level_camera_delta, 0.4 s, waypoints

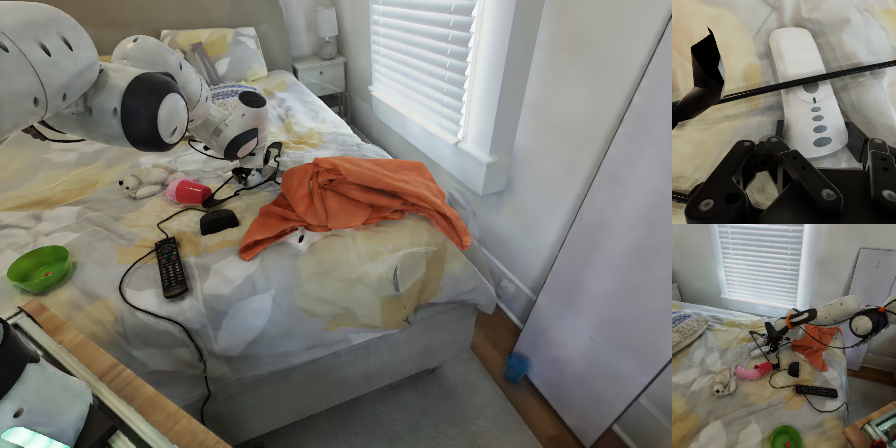R -322 525 1018, -29 85 44, 65 -16 74, 63. Camera 518, -5 58 81, 100 8 0

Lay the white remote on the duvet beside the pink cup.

R474479455500500500460
